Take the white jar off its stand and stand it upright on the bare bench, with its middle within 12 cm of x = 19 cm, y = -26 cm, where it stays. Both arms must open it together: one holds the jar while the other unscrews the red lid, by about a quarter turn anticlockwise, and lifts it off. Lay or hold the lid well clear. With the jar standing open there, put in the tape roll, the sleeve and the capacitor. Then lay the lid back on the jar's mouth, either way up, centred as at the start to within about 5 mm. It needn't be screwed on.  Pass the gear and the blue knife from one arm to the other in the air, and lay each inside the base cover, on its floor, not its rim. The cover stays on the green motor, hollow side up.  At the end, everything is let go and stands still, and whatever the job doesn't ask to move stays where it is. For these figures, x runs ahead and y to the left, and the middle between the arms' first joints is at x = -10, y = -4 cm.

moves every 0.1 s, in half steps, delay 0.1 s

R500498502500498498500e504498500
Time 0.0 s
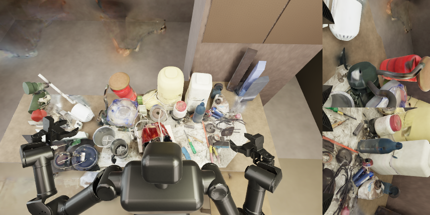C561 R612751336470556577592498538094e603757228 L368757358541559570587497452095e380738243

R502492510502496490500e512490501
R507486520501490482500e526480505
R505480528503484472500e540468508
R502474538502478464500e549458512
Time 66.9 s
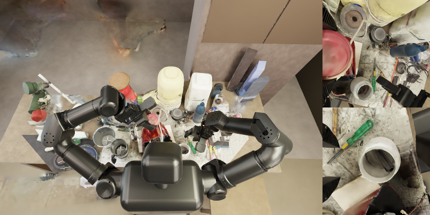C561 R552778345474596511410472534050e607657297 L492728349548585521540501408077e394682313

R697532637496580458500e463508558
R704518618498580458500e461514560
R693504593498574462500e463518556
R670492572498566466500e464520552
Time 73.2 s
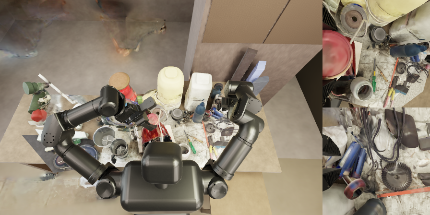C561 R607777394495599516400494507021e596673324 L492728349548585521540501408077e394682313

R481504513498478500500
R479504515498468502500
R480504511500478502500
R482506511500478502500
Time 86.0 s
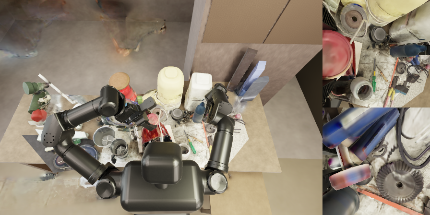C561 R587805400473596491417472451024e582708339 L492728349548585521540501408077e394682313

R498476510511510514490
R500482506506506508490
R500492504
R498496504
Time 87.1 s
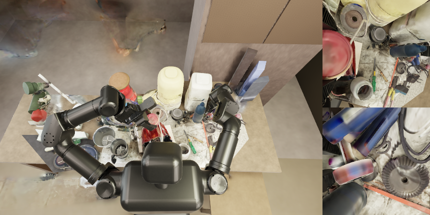C561 R587801401466594497417469454024e587703337 L492728349548585521540501408077e394682313

hold
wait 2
R496496504506516504490
R494492508510532506490
R496480504514526505490
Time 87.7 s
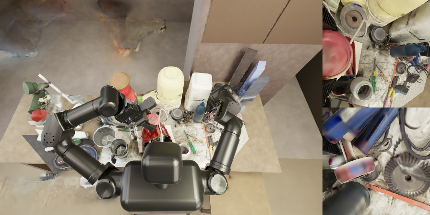C561 R586801402466594503413470460024e590701336 L492728349548585521540501408077e394682313

R494480500518514501490
R494476498514502501490
R494474498508492500490
R500476502508492498490
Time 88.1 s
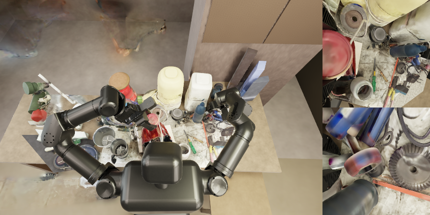C561 R586797403466593516411473464024e600693330 L492728349548585521540501408077e394682313

R502478502508492500490
R506478498504494500490
R504474498502496500490
R504474500502496500490
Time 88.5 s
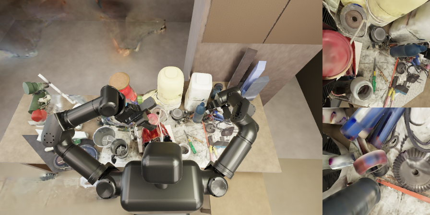C561 R586792404466592518412475459024e601689327 L492728349548585521540501408077e394682313

R504476500502496500490
R504474498502496500490
R504476498502496500490
R506476498502496502490
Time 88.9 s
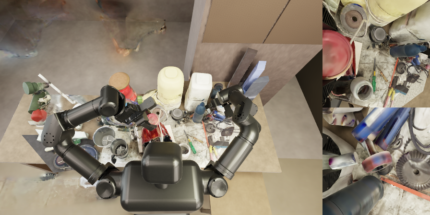C561 R586787404465592519414476455024e602686326 L492728349548585521540501408077e394682313

R510476496500496502490
R512474497500496502490
R512474497502496504490
R514474497
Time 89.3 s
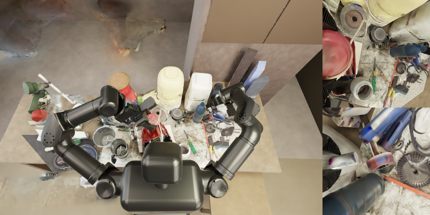C561 R588781403463591518416475452024e603684324 L492728349548585521540501408077e394682313

R510482498e498486496
R502492498e494490500
hold
hold
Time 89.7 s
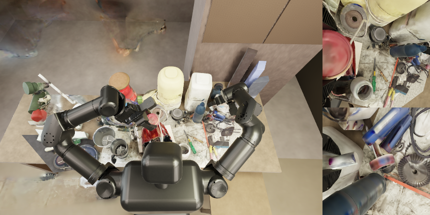C561 R589778403462590519416474452024e603682323 L492728349548585521540501408077e394682313

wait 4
R502500498500498500490e502500498
R505498488500494500490e508494492
R511496473502490498490e517486479
R514496459502486496490e527480469
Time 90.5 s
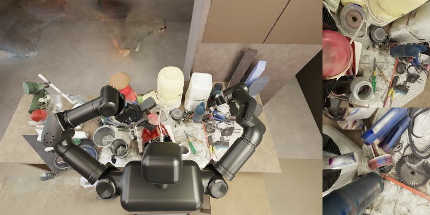C561 R590778402462591518418475449024e604681322 L492728349548585521540501408077e394682313

R509496445502482498490e530478461
R501496434502476500490e536476452
R490498422502472500490e539478444
R474498413504468504490e541482438
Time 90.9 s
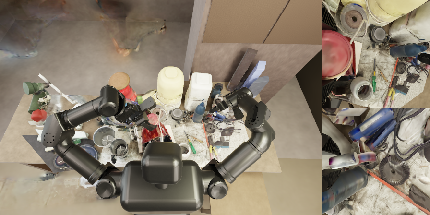C561 R591778390461591514426478437023e611676313 L492728349548585521540501408077e394682313

R458498406506462508490e543486434
R439498399507458512490e543494432
R419494394509456514490e541502432
R403490390511454516490e539508432
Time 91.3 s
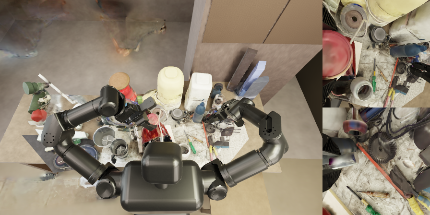C561 R582777371454589506448479418023e619674300 L492728349548585521540501408077e394682313

R389484389513450519490e535516436
R383478389515450521490e533522442
R383472387515450521490e530526449
R387468391517452521490e524528457
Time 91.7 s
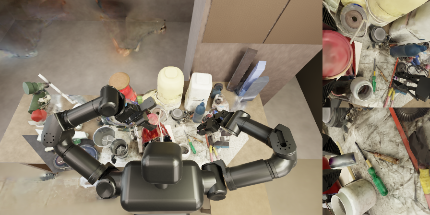C561 R559774348442582497483484403023e626677288 L492728349548585521540501408077e394682313

R397468397517454521490e520528463
R411468406515460519490e517526471
R430472421513468515490e513522479
R449478440511476512490e509518486
